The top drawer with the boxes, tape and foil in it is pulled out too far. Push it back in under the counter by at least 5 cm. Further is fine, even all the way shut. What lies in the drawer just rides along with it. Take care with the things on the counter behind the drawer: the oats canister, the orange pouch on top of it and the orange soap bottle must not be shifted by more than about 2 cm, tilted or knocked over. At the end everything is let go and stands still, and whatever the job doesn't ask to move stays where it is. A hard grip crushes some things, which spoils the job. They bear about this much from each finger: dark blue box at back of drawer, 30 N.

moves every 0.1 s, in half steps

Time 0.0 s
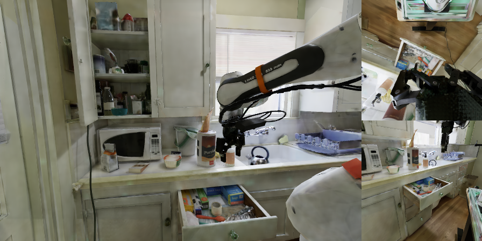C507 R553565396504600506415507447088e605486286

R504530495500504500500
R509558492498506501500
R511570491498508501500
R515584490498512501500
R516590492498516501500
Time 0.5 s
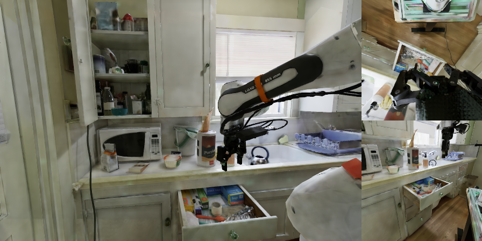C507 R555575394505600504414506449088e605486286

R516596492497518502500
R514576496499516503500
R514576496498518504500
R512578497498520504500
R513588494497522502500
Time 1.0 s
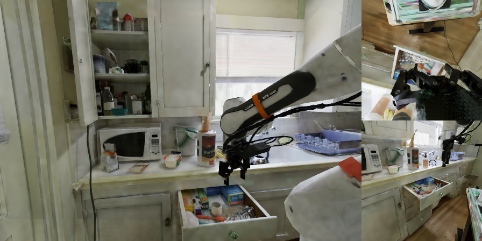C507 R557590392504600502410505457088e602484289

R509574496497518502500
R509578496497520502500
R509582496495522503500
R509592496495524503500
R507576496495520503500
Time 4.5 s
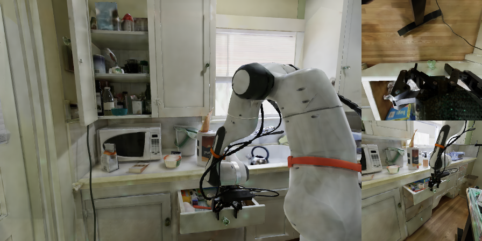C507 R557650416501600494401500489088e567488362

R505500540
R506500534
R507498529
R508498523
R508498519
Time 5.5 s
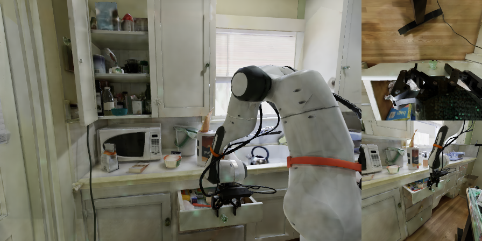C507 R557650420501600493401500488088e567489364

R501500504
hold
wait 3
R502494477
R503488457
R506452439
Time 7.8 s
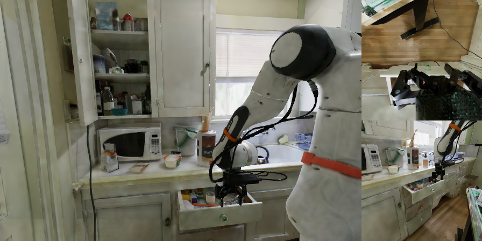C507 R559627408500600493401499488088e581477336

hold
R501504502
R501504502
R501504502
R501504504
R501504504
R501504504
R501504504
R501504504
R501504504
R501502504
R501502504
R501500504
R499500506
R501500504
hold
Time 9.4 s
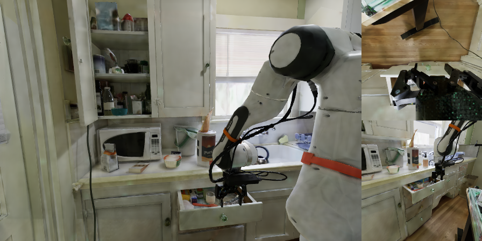C507 R559628408500600493401500488088e581477337

hold
hold
hold
hold
hold
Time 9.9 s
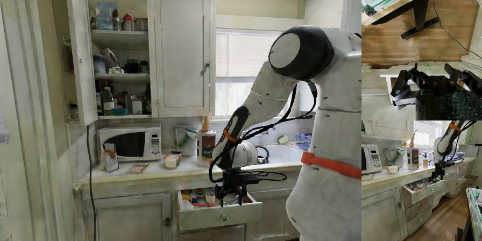C507 R559628408501600493401500488088e581477337

hold
hold
hold
hold
hold
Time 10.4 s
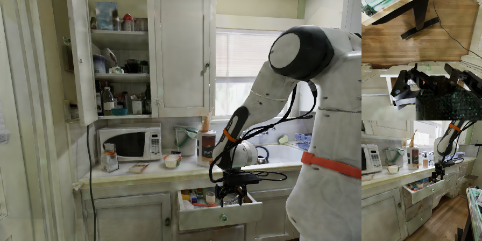C507 R559628408501600493401500488088e581477337

hold
hold
hold
hold
hold
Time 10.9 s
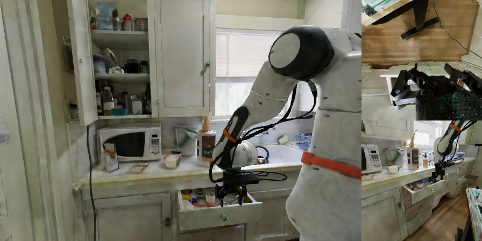C507 R559628408501600493401500488088e581477337

done
